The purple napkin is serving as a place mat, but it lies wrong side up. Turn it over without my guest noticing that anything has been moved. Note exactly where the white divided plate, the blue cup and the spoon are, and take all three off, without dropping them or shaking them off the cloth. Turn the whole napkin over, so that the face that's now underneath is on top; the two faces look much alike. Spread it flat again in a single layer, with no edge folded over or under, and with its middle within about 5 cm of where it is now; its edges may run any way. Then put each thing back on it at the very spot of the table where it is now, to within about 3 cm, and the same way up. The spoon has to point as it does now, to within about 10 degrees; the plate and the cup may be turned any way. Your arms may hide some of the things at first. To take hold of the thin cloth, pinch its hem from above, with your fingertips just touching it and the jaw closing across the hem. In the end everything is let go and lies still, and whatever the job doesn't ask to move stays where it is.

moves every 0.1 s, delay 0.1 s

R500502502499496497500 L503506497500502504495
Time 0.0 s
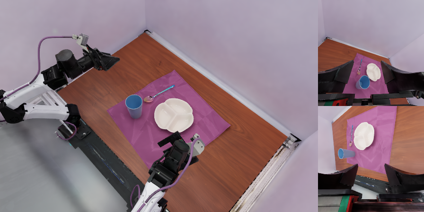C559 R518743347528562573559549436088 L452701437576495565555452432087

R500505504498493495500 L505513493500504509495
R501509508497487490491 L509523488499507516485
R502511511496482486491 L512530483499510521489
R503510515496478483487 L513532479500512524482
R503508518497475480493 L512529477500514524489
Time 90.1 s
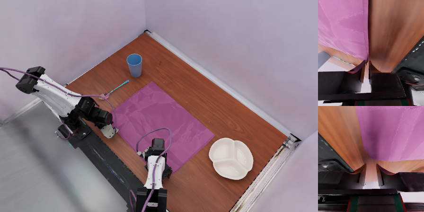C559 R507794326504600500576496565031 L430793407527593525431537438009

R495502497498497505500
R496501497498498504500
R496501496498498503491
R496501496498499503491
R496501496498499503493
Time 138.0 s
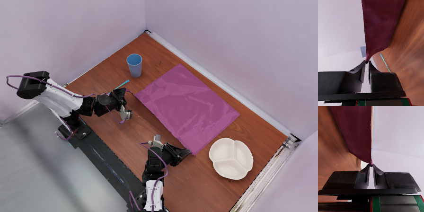C559 R534767351571530564521404521008 L458767434571530564477596482008

R471532471493500510492 L471529473491500508493
R469539468490500512492 L468535471489500511493
R470544470485499515492 L470540471486502516493
R472542474482499518492 L472543473483502519493
R473537475481500522492 L473540474480502522493
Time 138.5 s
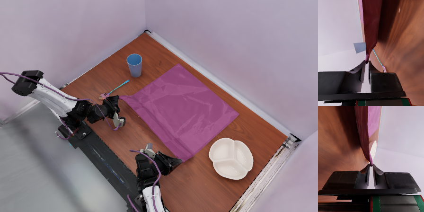C559 R524774342568539562528408527008 L448774426568539563470592475008

R472536474480501524492 L474536473477501522493
R470540471477499527492 L472538471475501525493
R468542470475499529492 L469541469474502527493
R474535476480499524492 L475535474479503523493
R473533477480499524492 L474534475479503523493
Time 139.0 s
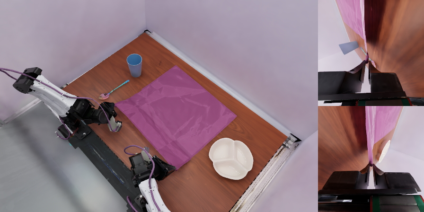C559 R517781335560562551546421541008 L441780419557562554455579457008

R473531477480498523492 L475531476480503523493
R474528478481498522492 L477528477481503522493
R474525480482498521492 L478527477481503521493
R476523482483498520492 L479525478482503519493
R477521483485498519492 L481522480483502517493
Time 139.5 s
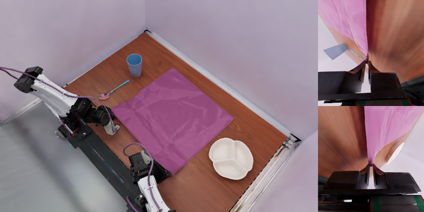C559 R512786331548577541557436552008 L436786414546577543443563447008

R478520484486499518492 L483520480484502516493
R480518486488498516492 L485518481486502514493
R480517486488499516492 L485517481486502514493
R480516487488499516492 L484517481486502514493
R480515487488498515492 L485516482486502513493
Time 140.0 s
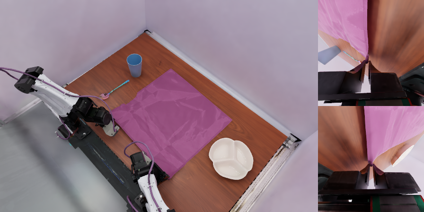C559 R510790328541585535563447556008 L434789412539585536438553442008

R482513489490498513492 L486514484488502512493
R483511490491498511492 L488512486489502510493
R485509492493498510492 L489511487491502509493
R486509492493498510492 L490511487491502509493
R486509492494498510492 L490510487492502509493
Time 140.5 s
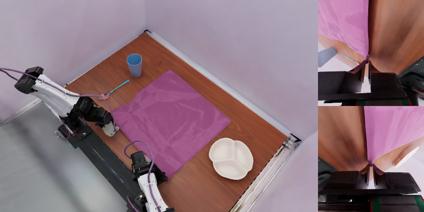C559 R508791327537587531565451558008 L433790411536588533436548440008

R486509492493498509492 L491509488492502508493
R488508494494498508492 L493507490493502506493
R489506496496498507492 L495506492494501504493
R491505498498499506492 L497504493496501502493
R494503499499499504492 L499502495
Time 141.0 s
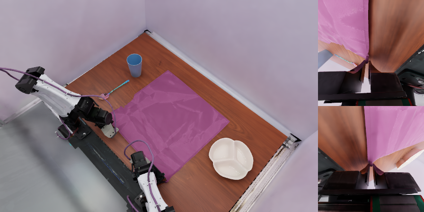C559 R506792325533591526567458561008 L430792408530591528433541438008

R496502500 L501501497
R497501501 L502500499
R498500502 L503500500
L503499500
L503499500
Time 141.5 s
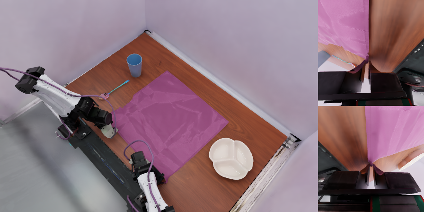C559 R505793324530592525568461562008 L429793408528592526432538437008

L502500501
hold
hold
hold
hold
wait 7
